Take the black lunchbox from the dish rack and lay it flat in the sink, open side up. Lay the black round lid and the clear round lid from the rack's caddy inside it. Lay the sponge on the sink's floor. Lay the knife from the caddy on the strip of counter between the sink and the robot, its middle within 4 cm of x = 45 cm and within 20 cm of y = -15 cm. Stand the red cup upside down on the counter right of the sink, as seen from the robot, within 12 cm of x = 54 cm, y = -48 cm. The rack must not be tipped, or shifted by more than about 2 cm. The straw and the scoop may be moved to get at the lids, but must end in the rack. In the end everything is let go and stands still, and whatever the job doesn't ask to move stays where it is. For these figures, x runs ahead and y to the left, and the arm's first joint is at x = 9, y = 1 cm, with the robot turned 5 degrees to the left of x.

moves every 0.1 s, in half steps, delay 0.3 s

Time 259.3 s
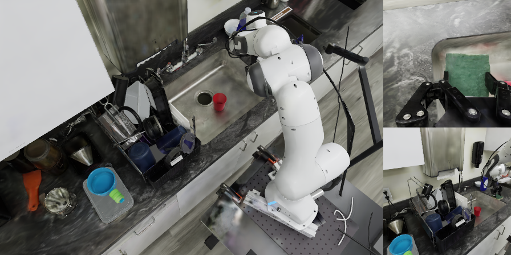C563 R585792473521593471416502447064e570668388

R425508429502518508490
R439504441502514508490
R435504437500516508490
R431506435500518508490
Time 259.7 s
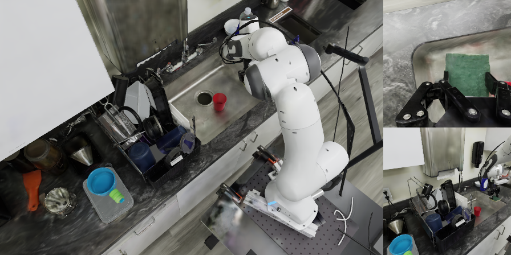C563 R575793464520593470412503453064e566665384

R423508429500518508490
R439504441502514508490
R437504439502516508490
R433506435502518508490
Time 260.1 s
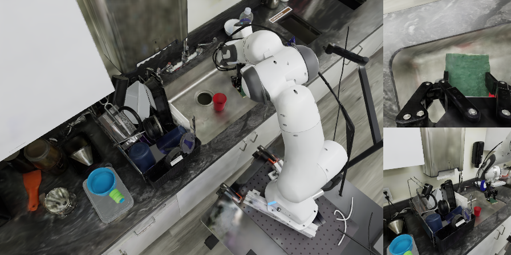C563 R568795458518593469410503457064e564663381

R425506429500520508490
R441502441500514508490
R439504439500514508490
R437506437500516508490
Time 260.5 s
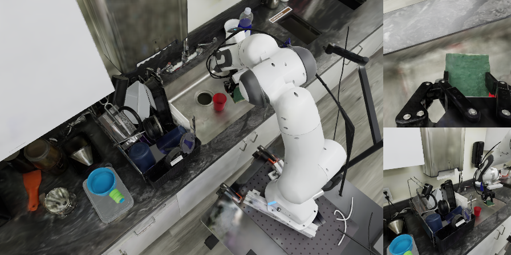C563 R557798450516594468407503463064e561661377

R427510431500520508490
R443506443500516506490
R443514443500516506490
R441522443500516506490
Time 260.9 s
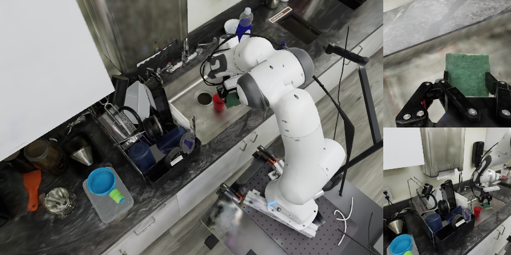C563 R550800444514594468405503468064e559660375

R435532439500518506490
R449526451500516506490
R454542459500514506490
R458558466500514504490
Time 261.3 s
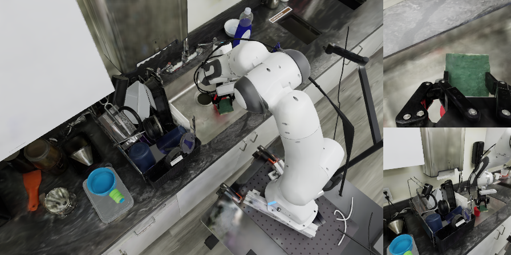C563 R540804436511594467403502474064e556660373

R456576467500516504490
R466564474500512502490
R468570480500512502490
R468576486500512504490
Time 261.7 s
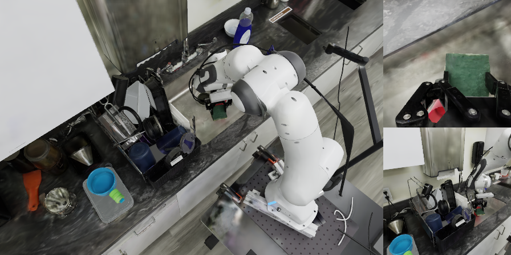C563 R533809430508594467402501479064e553661372

R468574490500512504490
R468580494498512504490
R470578496498510504490
R474564500498510504490
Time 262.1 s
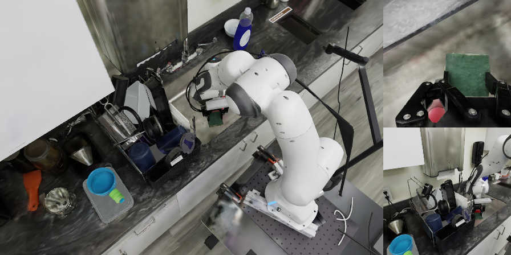C563 R529819426507594467401502483064e550667374

R478556504498508504490
R482550506498508504490
R484544506498508506490
R484540506498508506490
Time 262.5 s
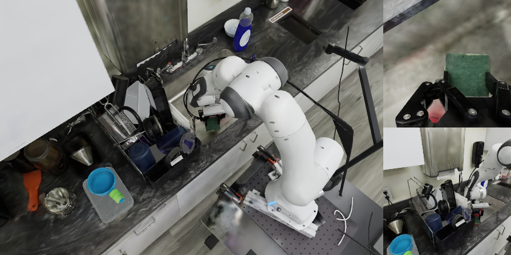C563 R527828424507594467401502485064e546673376

R486530506498508506490
R486526506498506506490
R488524504500506506490
R488526504500506506490
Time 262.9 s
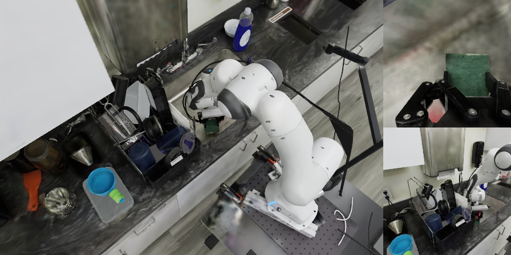C563 R526834424507594467401503486064e545678378

R488528502498506506490
R488528502498506506490
R488524504498506506490
R490518504498506506490
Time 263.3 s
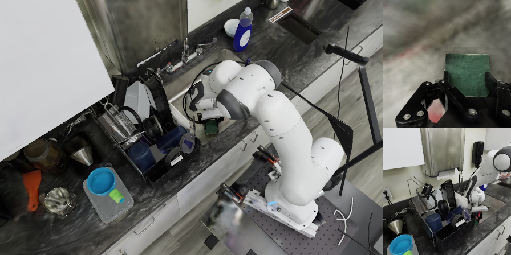C563 R526837425507594467401503486064e544680379

R490512504498506506490
R490508504498506506490
R488506502498506506490
R492506502498504506490
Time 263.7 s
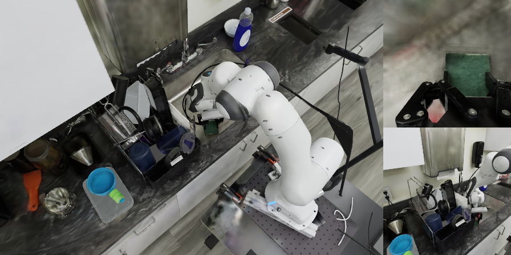C563 R526839425507594467401503487064e544682379

R496506502
R498504500
hold
hold
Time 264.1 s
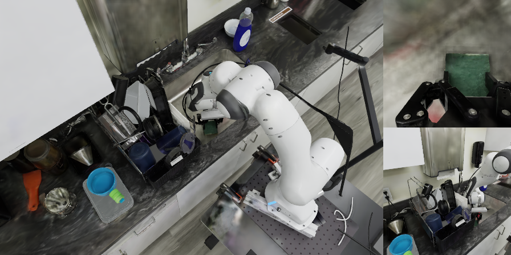C563 R524840425505594466401501489064e544682380

hold
hold
hold
hold
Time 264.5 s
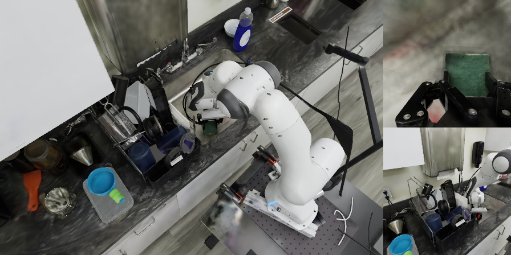C563 R524840425503594466401500489064e545683381

R502498500500500500524
R502498500500500500524
R502498500500500498524
R502498500500500498519
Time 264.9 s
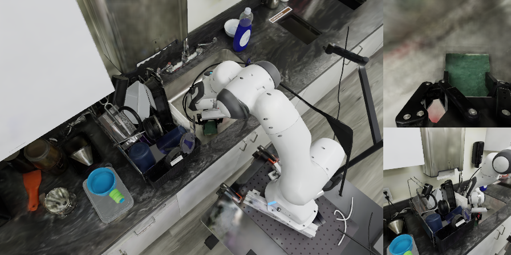C563 R524840425503594466401499489064e545683381

R502498500500500498510
hold
hold
hold
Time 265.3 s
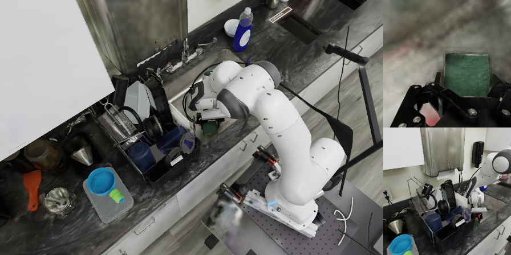C563 R524840425503594466401499489088e545683381

hold
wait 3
R502456502502496502500
R504412504502490504500
R506396508504476512500
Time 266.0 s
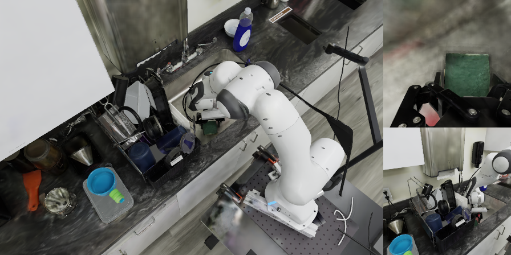C563 R524840425504594466401500489088e545682380

R514392504506464518500
R522406498506456520500
R528424496506452522500
R530438500508450522500
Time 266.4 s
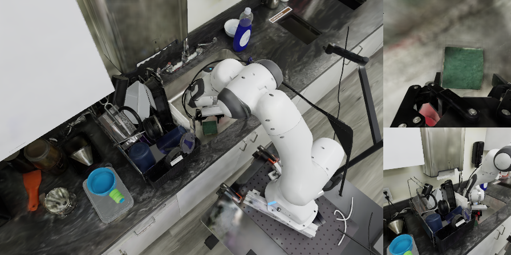C563 R523833429503595469401497483088e546678379

R528446504510448524500
R524450506510448526500
R522452508512448526500
R522454512512448526500
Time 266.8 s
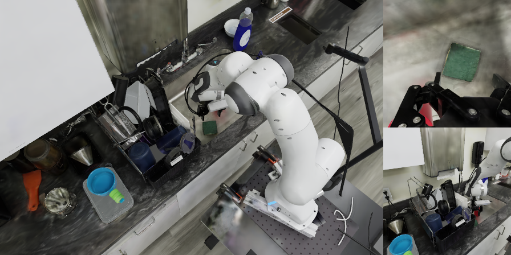C563 R525823431499596473408489462088e551669377

R522456514512448526500
R522460516512448524500
R522464518514448524500
R524468522514448524500
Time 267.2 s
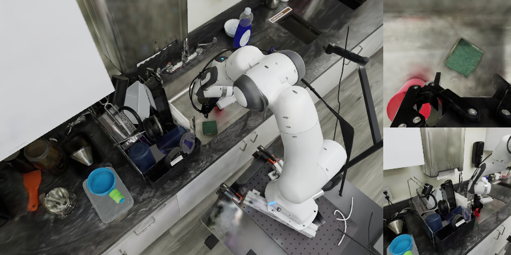C563 R527818434493597476422480441088e557664378

R524472522514448526500
R524476524514448526500
R524478526514448526500
R524480530514450524500
